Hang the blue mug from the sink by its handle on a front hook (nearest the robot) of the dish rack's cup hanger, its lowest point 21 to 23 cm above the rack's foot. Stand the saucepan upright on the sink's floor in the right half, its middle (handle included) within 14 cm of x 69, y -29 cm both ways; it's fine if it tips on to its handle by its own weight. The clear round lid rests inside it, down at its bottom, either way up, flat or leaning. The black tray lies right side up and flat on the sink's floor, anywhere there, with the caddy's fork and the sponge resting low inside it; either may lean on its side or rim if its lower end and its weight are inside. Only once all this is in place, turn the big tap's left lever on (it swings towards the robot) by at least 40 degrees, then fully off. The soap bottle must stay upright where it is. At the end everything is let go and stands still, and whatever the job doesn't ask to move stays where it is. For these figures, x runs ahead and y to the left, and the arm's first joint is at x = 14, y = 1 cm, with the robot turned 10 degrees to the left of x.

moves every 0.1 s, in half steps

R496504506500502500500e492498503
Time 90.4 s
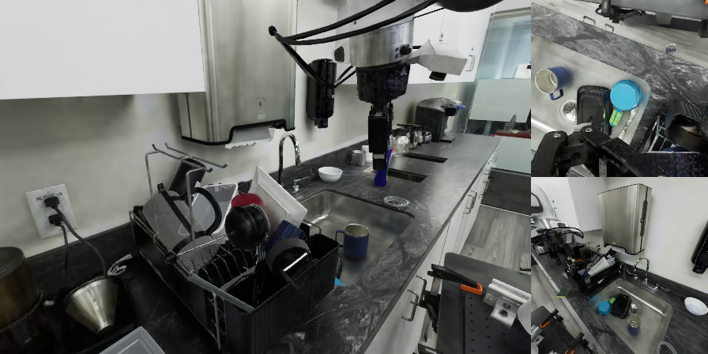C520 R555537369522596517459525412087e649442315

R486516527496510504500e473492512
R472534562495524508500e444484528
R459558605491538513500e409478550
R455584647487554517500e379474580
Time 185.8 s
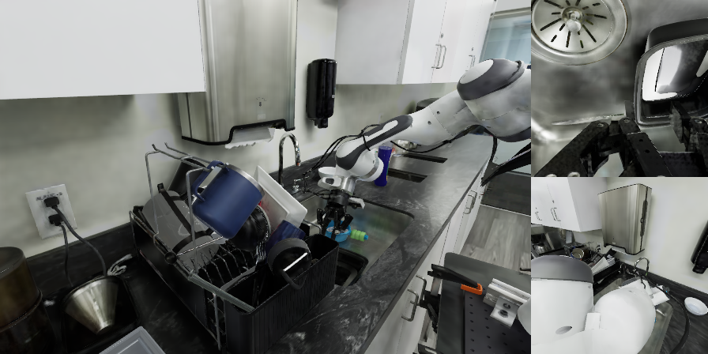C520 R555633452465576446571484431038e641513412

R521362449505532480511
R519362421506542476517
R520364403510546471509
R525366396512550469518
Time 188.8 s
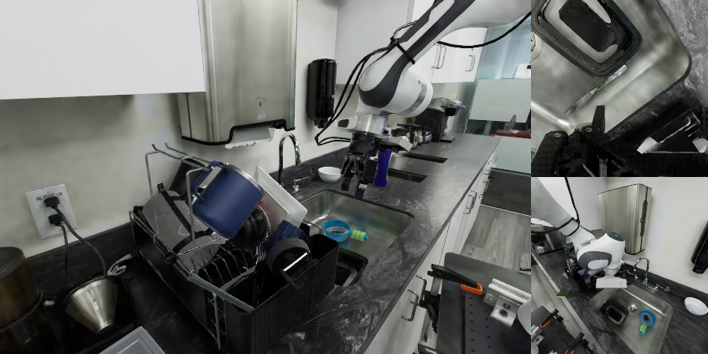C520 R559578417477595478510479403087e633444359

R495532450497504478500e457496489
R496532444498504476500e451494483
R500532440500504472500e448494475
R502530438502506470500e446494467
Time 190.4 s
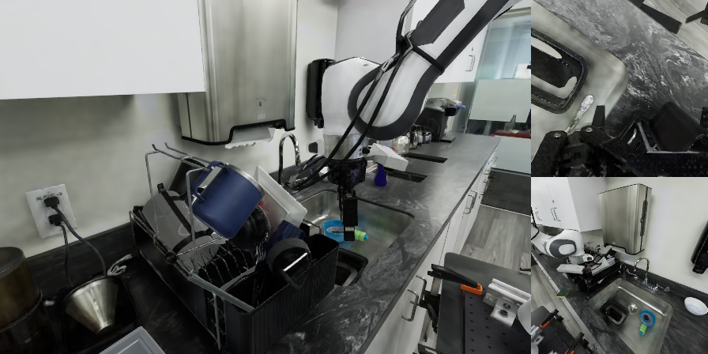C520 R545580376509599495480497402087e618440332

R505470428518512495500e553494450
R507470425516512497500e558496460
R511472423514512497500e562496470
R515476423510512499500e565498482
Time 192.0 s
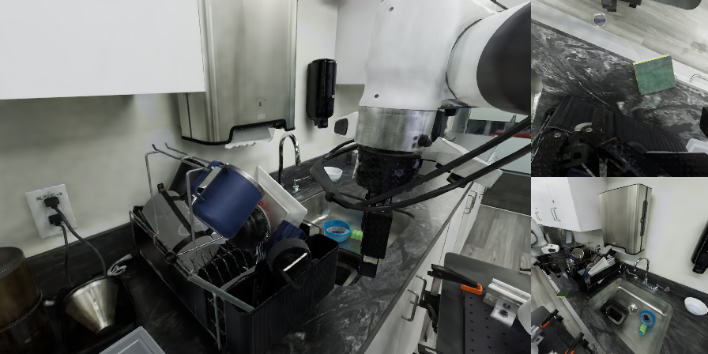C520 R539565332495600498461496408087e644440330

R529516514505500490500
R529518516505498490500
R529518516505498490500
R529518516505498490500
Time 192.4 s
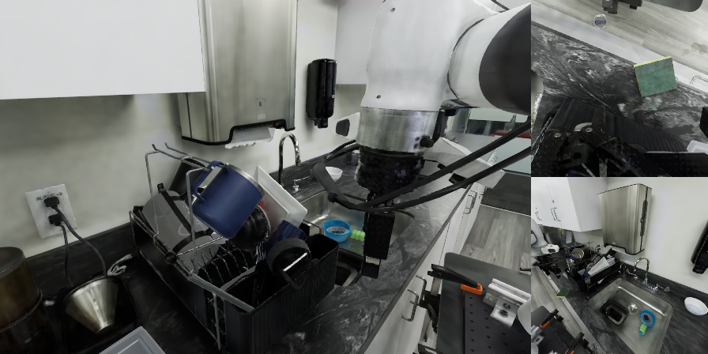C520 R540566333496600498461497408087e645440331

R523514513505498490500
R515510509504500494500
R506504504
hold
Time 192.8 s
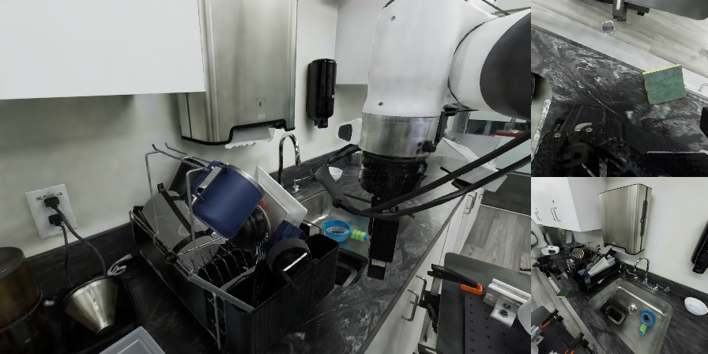C520 R543567334500600500461500408087e644440331

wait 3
R487528489500492502500
R477554479500486502500
R468572474500482504500
R462590470500478506500
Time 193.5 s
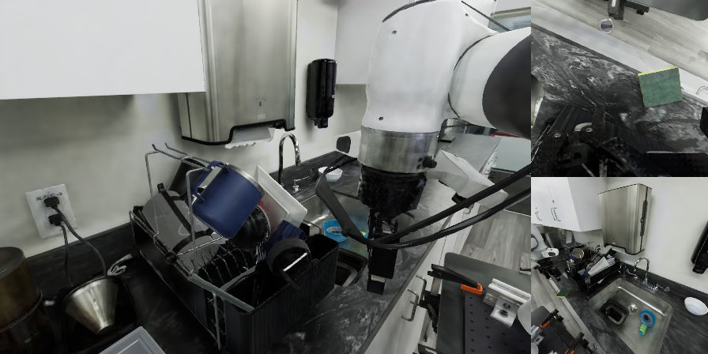C520 R541572331499600500465500406087e639439331

R458596471502474506500
R458594473502474506500
R458596471500474506500
R458596471500474506500
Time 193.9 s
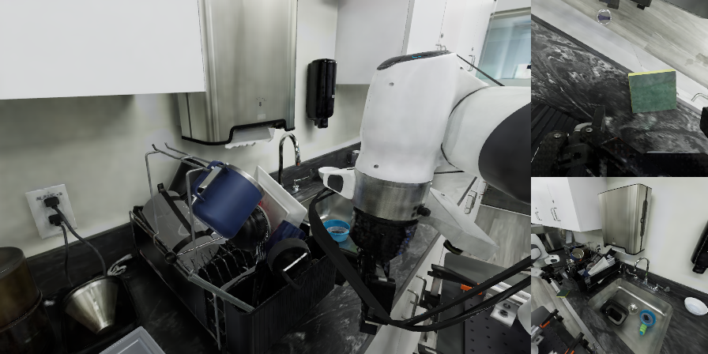C520 R538583327496600501474500404087e625439331

R458588475500476506500
R461586481500480504500
R465582484500482504500
R469576488500486504500
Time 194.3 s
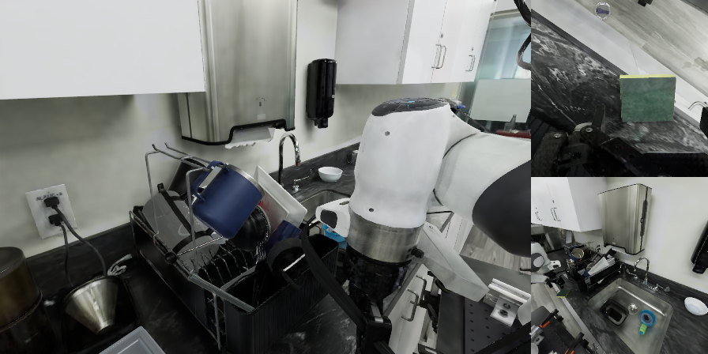C520 R535596324495600502482501402087e609442329

R473558492500488504500
R478550493498492502500
R478542497
R480536499
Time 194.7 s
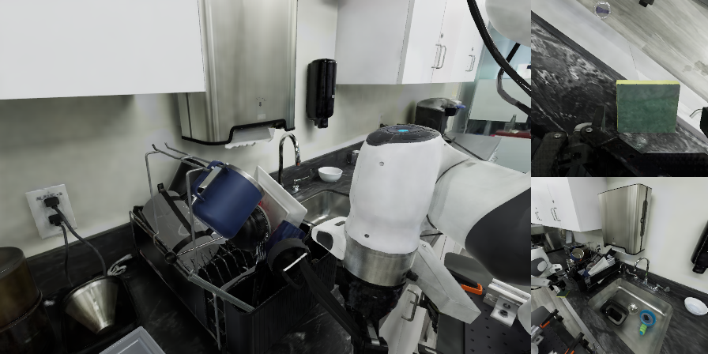C520 R534603323495600502485501401087e601444329

R480532499
R482530499
R482528501498496504500
R484528501500496504500
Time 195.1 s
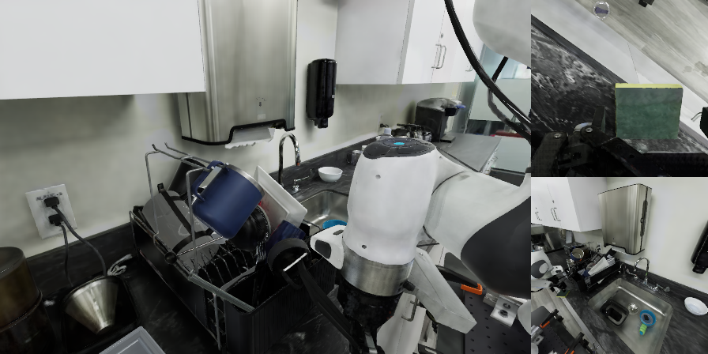C520 R534607323495600501485500401087e596447328

R484528501500496504500
R484522501
R484516501
R482510501
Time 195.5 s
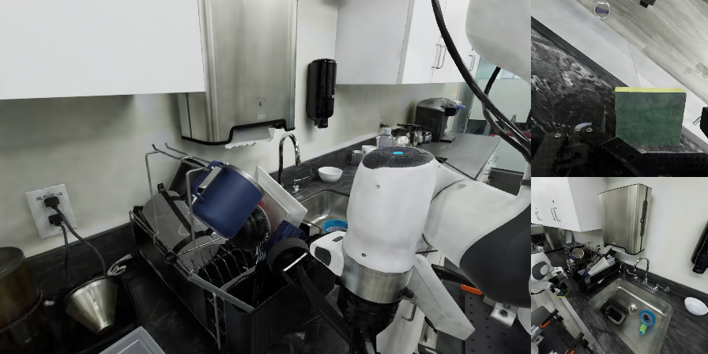C520 R534609323495600502486501401087e593448328

R482508501
R486506501
R492504501
R496502502
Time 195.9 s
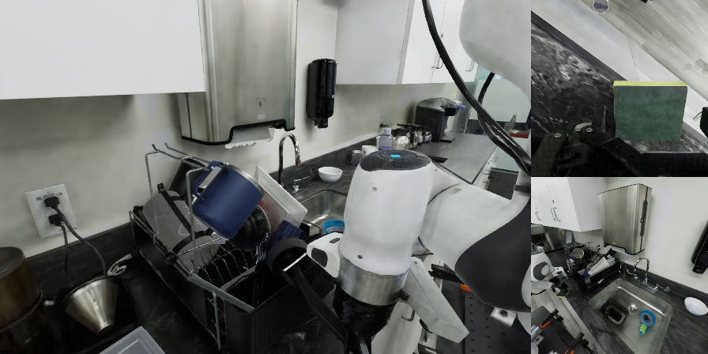C520 R532610323494600501486500401087e592449328

hold
hold
hold
hold
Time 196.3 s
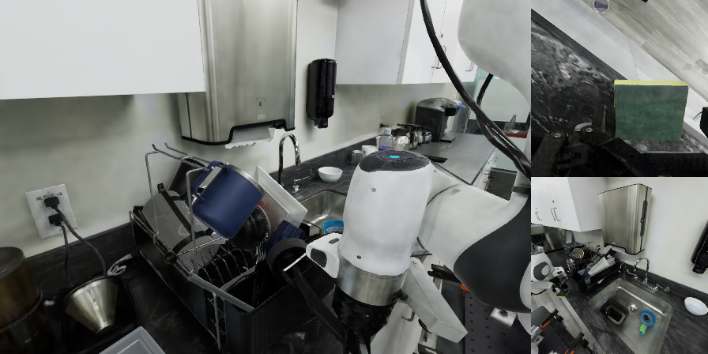C520 R532610323493600501487500401087e591449328

hold
R500512500
R500522500
R500532500
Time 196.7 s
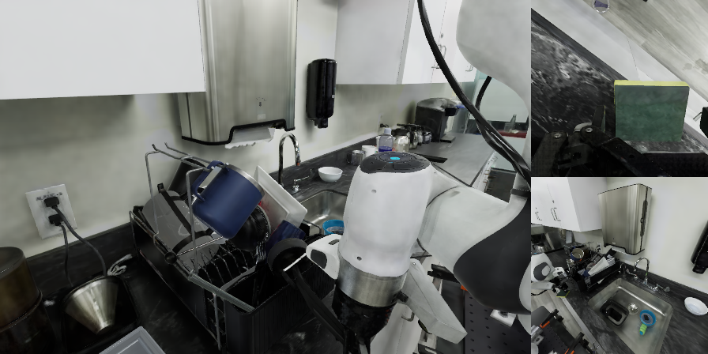C520 R532611323493600501487500401087e590450328

R500528500
R498526500
R496524498
R494524498
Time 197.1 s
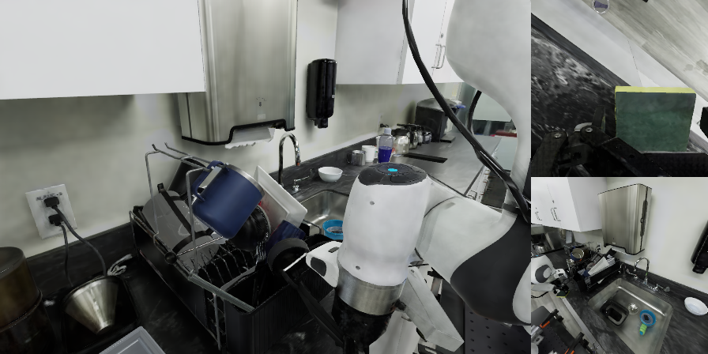C520 R532615323493600501487500401087e587452328

R496524498
R496524498
R496522498
R496516498
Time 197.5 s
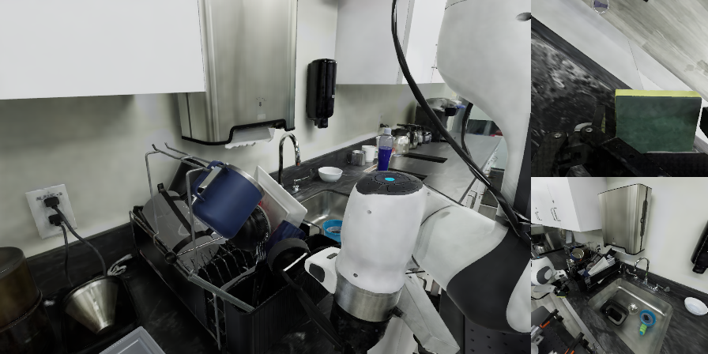C520 R531617323493600501486500401087e584454327

R498510496
R498504496
R498502496
hold
hold
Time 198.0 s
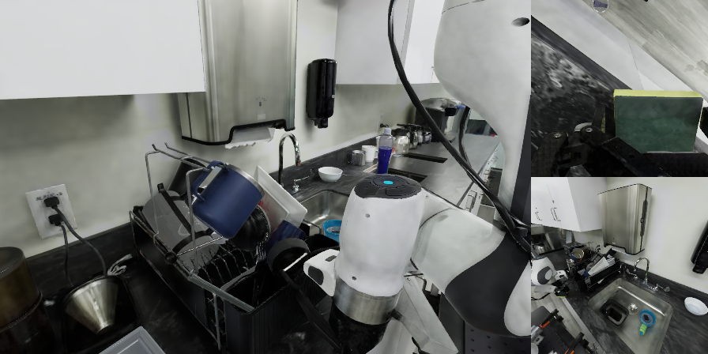C520 R531618323493600501487500401087e583454327

hold
hold
hold
hold
hold
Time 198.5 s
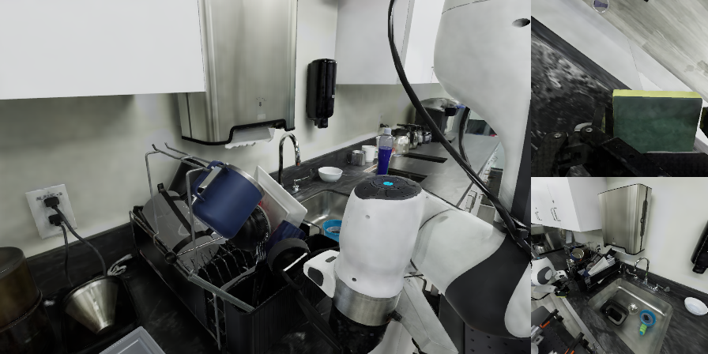C520 R531618323493600501487500401087e583455327

R500500500498500500460
R500500500498500500460
R500500500498500500460
R500500500498500500460
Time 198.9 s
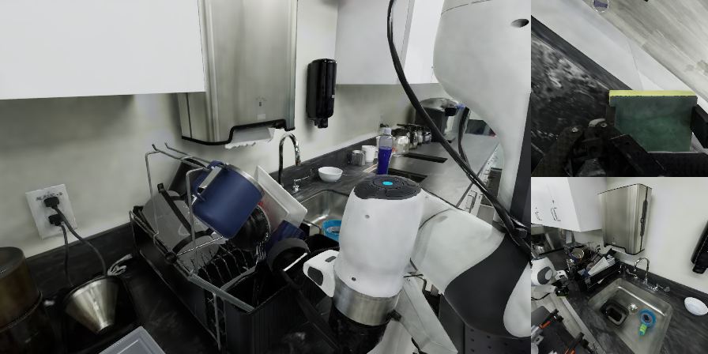C520 R531618323493600501487500401069e583455327

R502500500500500500460
R502500500500500500460
R502500498500500500460
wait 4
R502466502
R504434504
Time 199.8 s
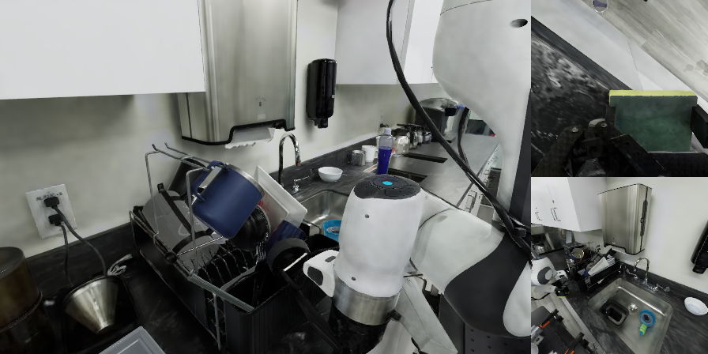C520 R531618323493600501487500401069e584454328

R511398509
R521370517500504498490
R542350531500512496490
R559340542500518494490
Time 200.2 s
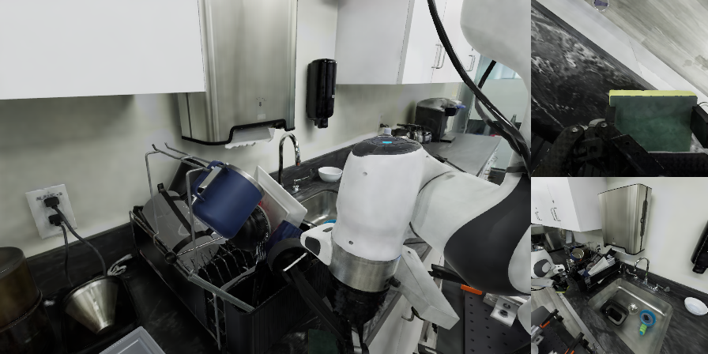C520 R530604325494600501484500401069e598446330

R573336549497524492490
R564376532498518494490
R566378532496518494490
R571386543496522494490
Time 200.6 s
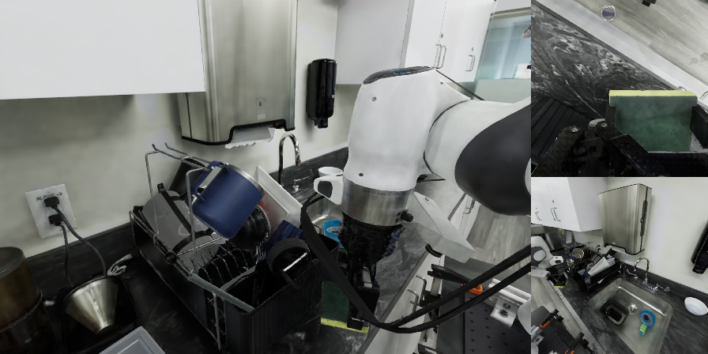C520 R536585332497600502475502403069e621439331

R574380561493526492490
R569398574494526494490
R563420576494524496490
R559444574494518498490
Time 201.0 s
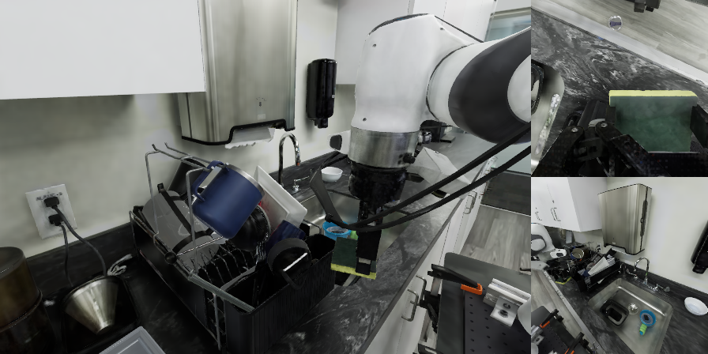C520 R542573343499600502463501407069e638439331

R547466551496512496490
R542484555496508496490
R536494562496506496490
R537500578496506496490
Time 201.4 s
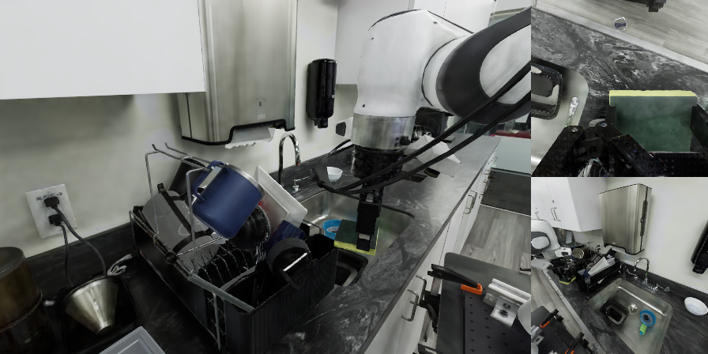C520 R546569355500600501456501410069e644440331

R532500560496504496490
R530502562496504496490
R526506564496504496490
R525508579496506494490
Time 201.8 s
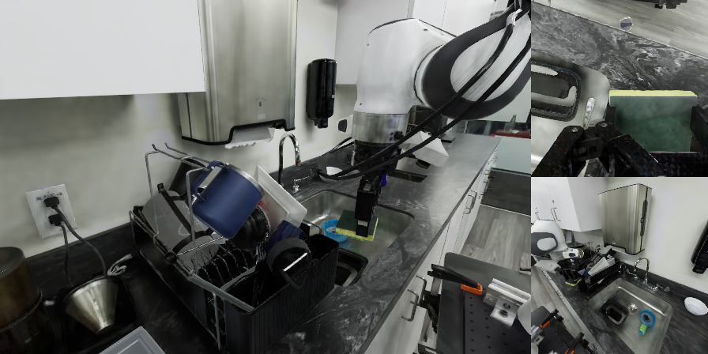C520 R549570364500600500453500412069e644440331

R518508561496504496490
R514508567498504496490
R511510573498504496490
R512514587498506496490
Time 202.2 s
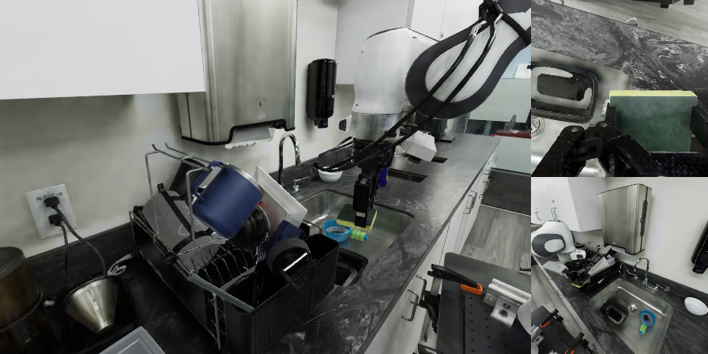C520 R553571376501600499449500414069e641439333

R509512570498504496490
R509518572498504496490
R507524576498504498490
R510528586498506498490
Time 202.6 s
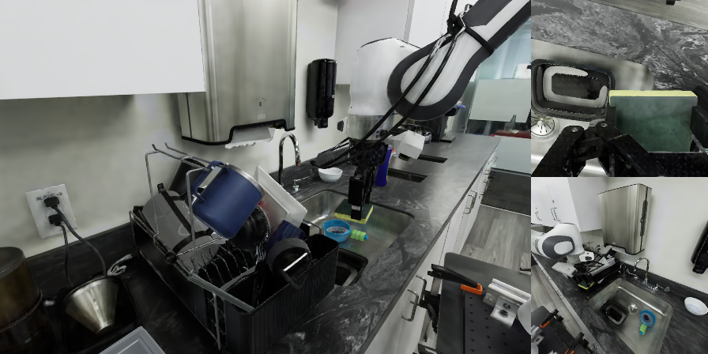C520 R555574387502600499446500416069e636439336

R508524568
R508532568
R506538568498504498490
R507546576496504498490
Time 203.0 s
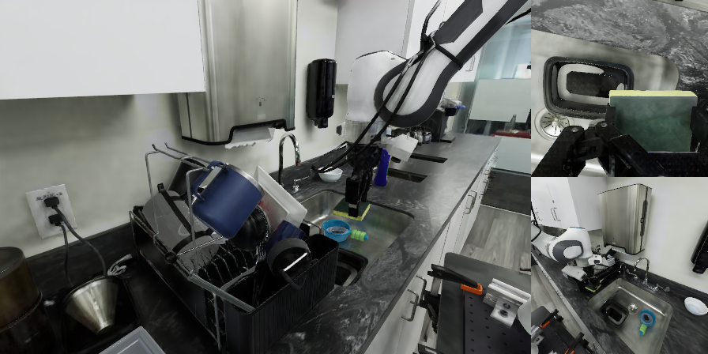C520 R558578397503600500444501417069e629439340

R504538560496504498490
R502546558496504498490
R500554558496504500490
R502562564496506500490
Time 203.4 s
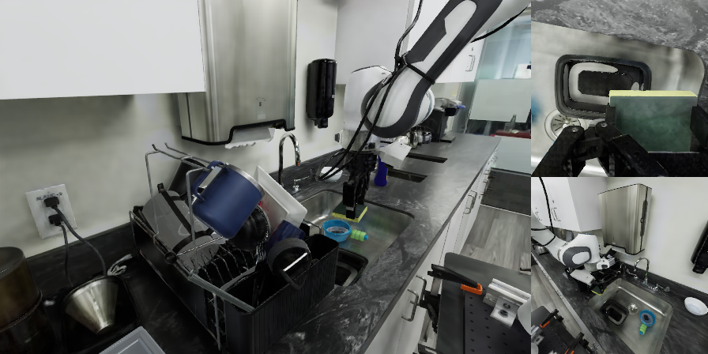C520 R560584405503600499442501418069e621440345

R501550552496504500490
R501556552
R499564550496504500490
R502572556
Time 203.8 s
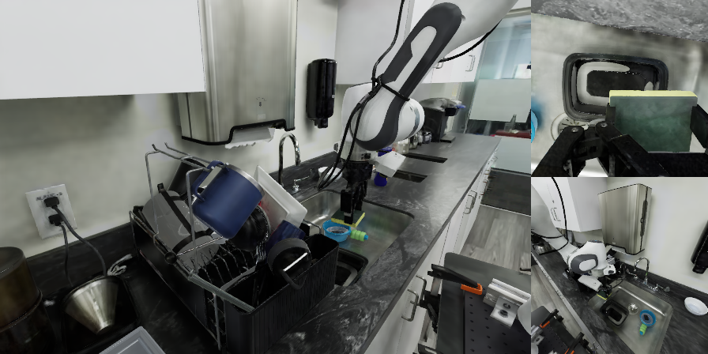C520 R562593414504600498440501420069e609444351

R499558544
R499564544
R495568544498502502490
R495576550
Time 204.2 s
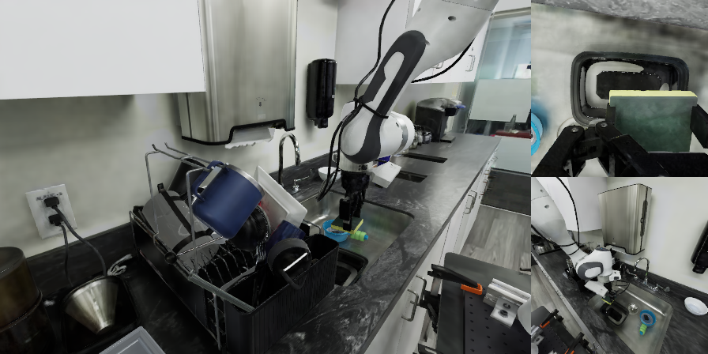C520 R564601419505600498440501420069e601448356

R494560538
R494568538498502502490
R492574537
R492578537498504502490
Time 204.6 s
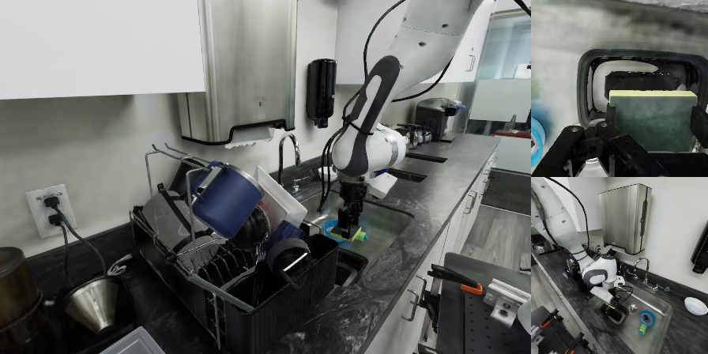C520 R565613426505600498439501421069e593456364

R494588532
R492596527
R489590521
R489592517
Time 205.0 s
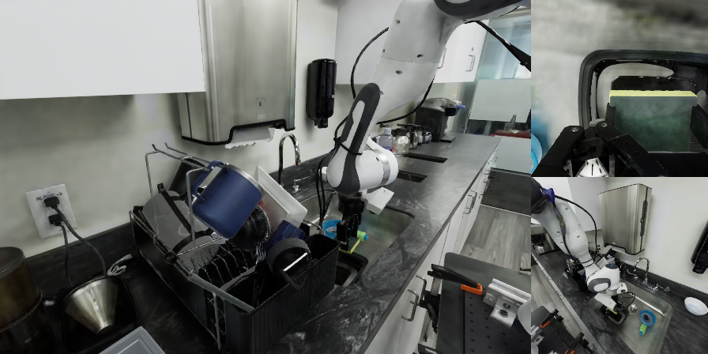C520 R567626428506600497438502421069e587465373

R489594515
R489574513
R487570513
R487566511
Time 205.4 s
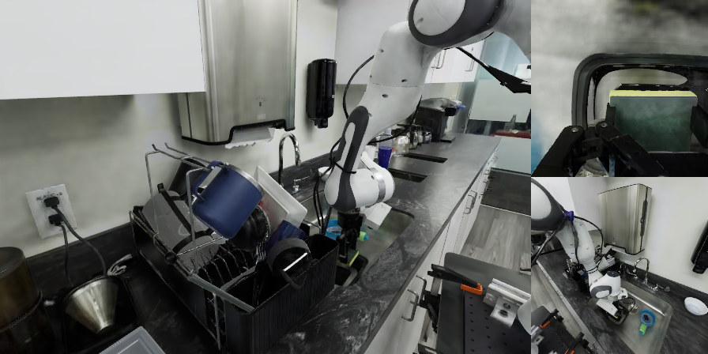C520 R567638429506600497439501421069e584474380

R485546511
R485546509
R485542509
R486540507
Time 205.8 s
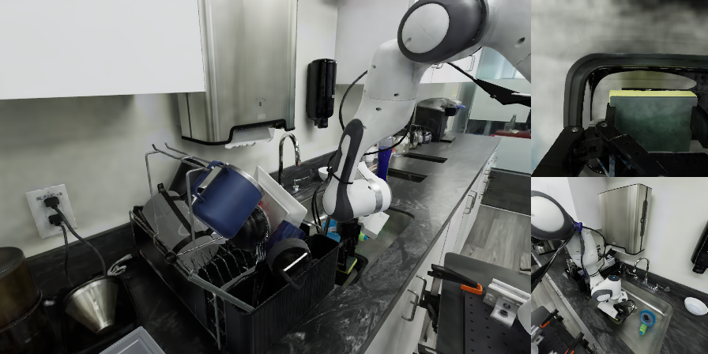C520 R567645429506600497439501421069e582480383

R486528507
R488524507
R488520507
R488520507
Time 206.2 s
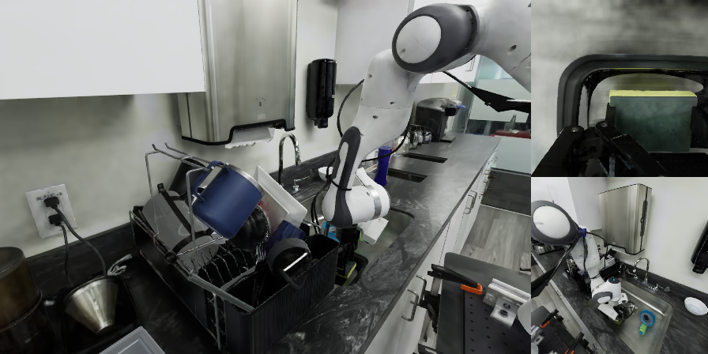C520 R567649429506600497439501421069e582484385

R488520507
R488520507
R488520507
R488516507
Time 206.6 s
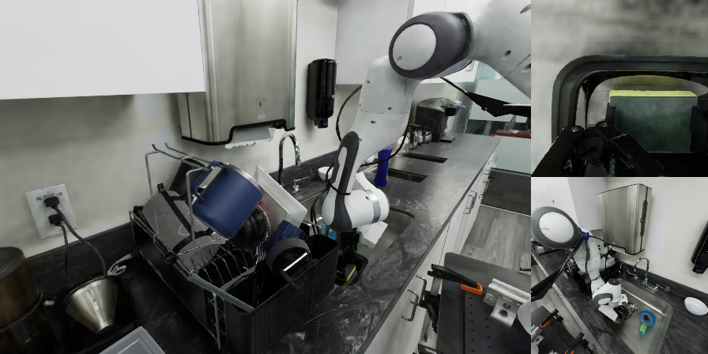C520 R567652429506600497439501421069e581486387

R488510507
R488504507
R488500507
R488498505
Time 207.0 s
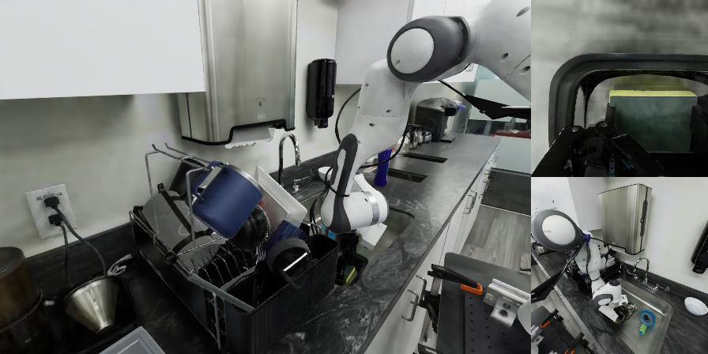C520 R566653430505600497438501421069e581488387

R492498505
R496500502
R498500500
hold
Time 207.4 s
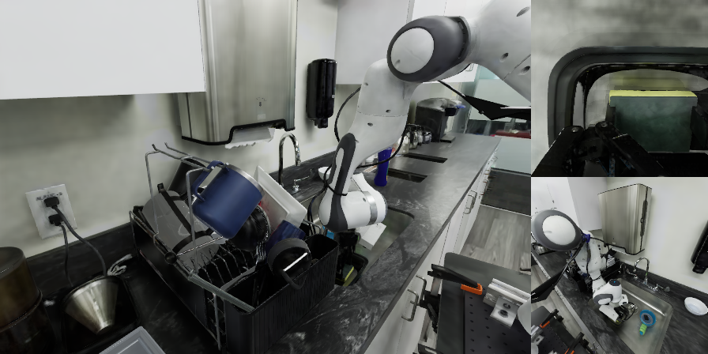C520 R565653430504600497438500422069e581488387

hold
hold
R500500500498500500515
R500500500498500500515
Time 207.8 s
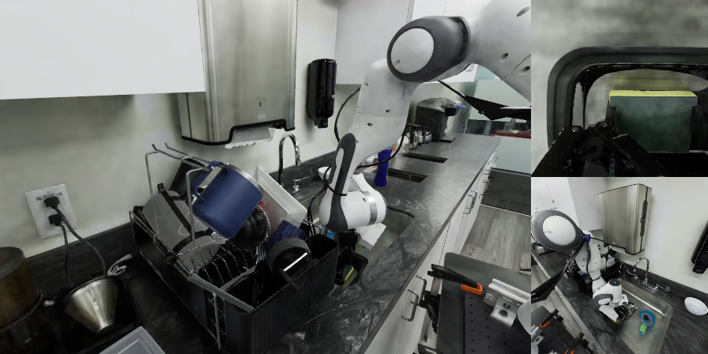C520 R565653430504600497438500422072e581488387

R500500500498500500515
R502500498498500500508
hold
hold
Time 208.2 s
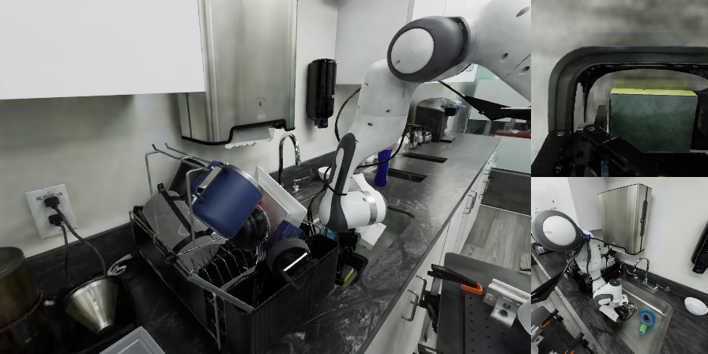C520 R565653430504600497438500422084e581488387

hold
hold
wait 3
R500470500
R500442500
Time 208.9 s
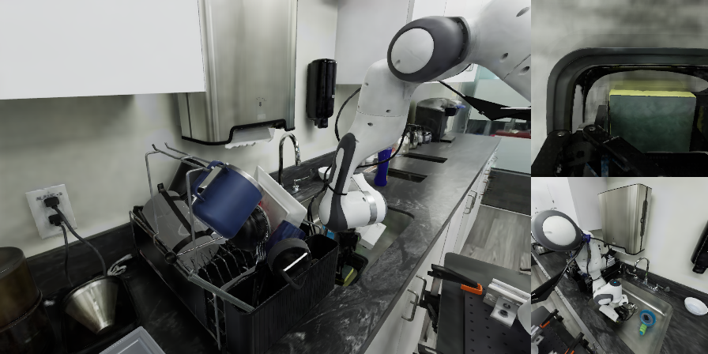C520 R565653430504600496438499422084e582486387

R500396500
R504356498
R505330486498502496500
R506318472496506494500
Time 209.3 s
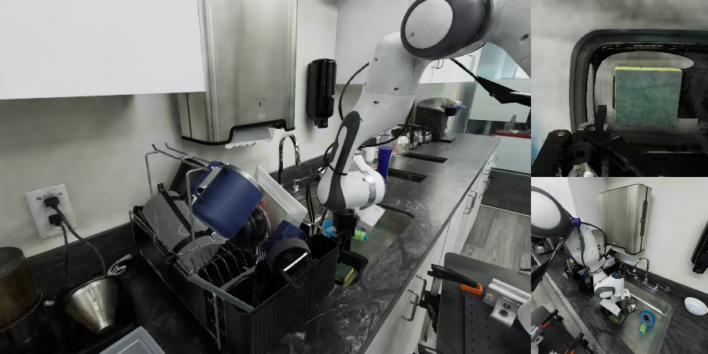C520 R563637433503600495438498422084e584476381

R510362465496508494494
R505370452490518493494
R502372442483526489500
R496370436479534483495
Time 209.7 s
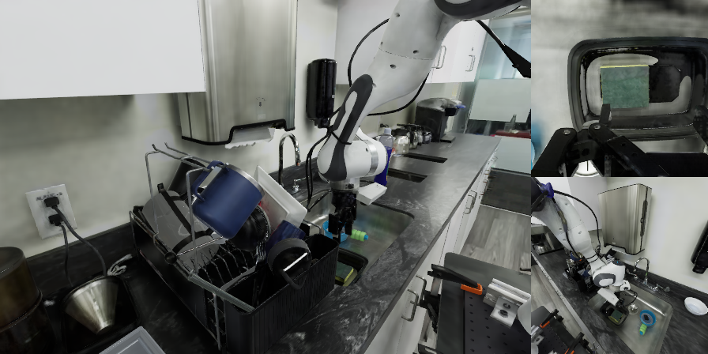C520 R561619429504599487432493427077e589463371

R488366433477540483495
R482372433475542482491
R482380437475544482495
R482386443475544480491
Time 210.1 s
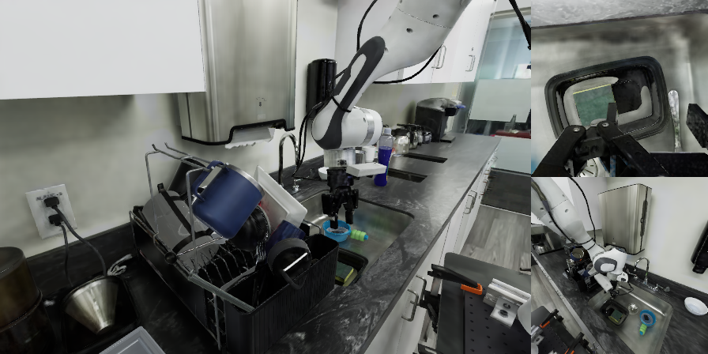C520 R556600418505595471419487443067e595454364

R485392447474544478495
R483394447472544478491
R481394449472544478495
R477396447473546480489
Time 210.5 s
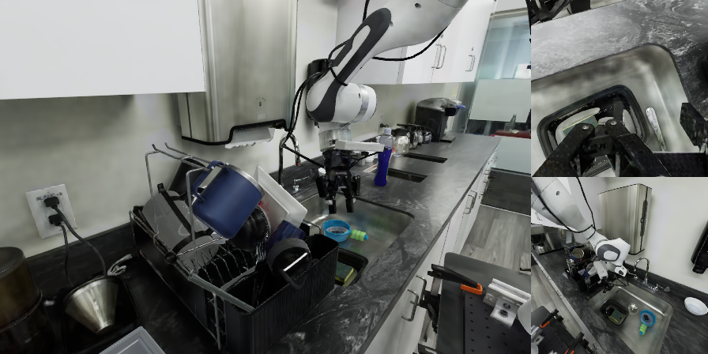C520 R552585410506589454409486462056e599451361

R472396446473548480494
R466398442473548480490
R462400440473548480495
R450406435473546480491
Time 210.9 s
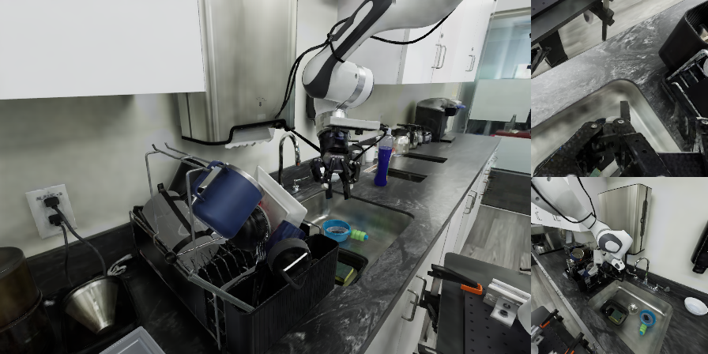C520 R546570402500580440402488484046e602449359

R439412430471546480495
R433432428475542480490
R431450430479536479500
R432462434481532479500
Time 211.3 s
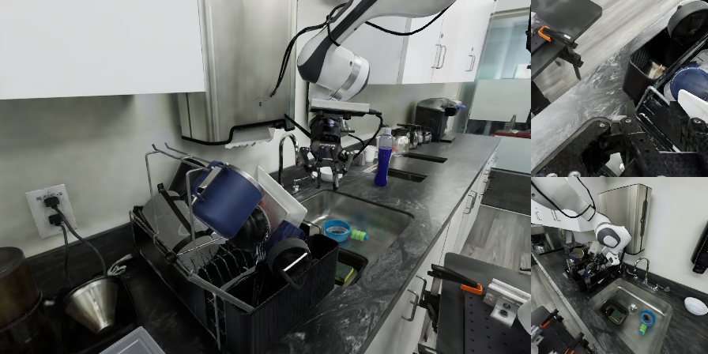C520 R535559392492571430400492503036e602448358

R453476453487524483500
R451484455489522485500
R445490453489522485500
R434492446487522483500
